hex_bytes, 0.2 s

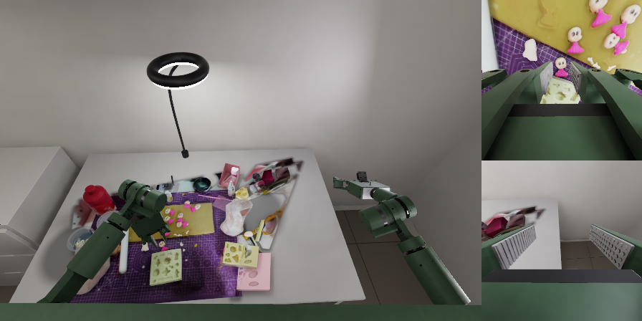R 428 732 556, 3 66 75, 100 -2 -2, 85. L -302 863 357, 0 100 0, 85 1 52, 30. Base. Camera 905, 1 74 67, 100 -1 0

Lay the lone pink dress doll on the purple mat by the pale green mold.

8008008008008008000007FD80889B7E77F47DDA0B800800800
